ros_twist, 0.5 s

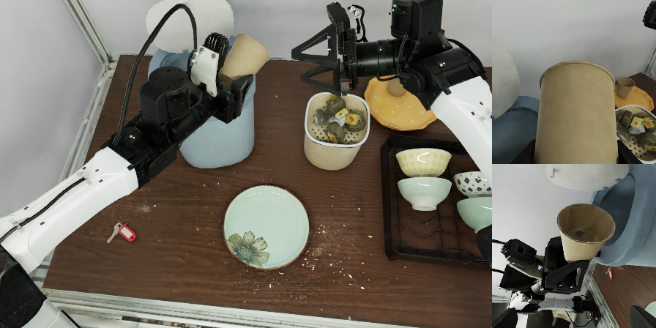R 454 -39 350, 7 98 -20, 25 -21 -94, 93. L 469 84 316, 82 -52 -22, -53 -85 1, 58. Camera -2 7 862, 46 8 -89, 4 -100 -7

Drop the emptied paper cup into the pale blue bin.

right_twist: {linear: {x: 0.161, y: -0.178, z: -0.102}, angular: {x: -0.75, y: -0.72, z: -0.72}}
right_gripper: {position: 0.085}
left_twist: {linear: {x: 0.055, y: 0.104, z: 0.013}, angular: {x: 0.02, y: 0.04, z: 0.07}}
left_gripper: {position: 0.059}
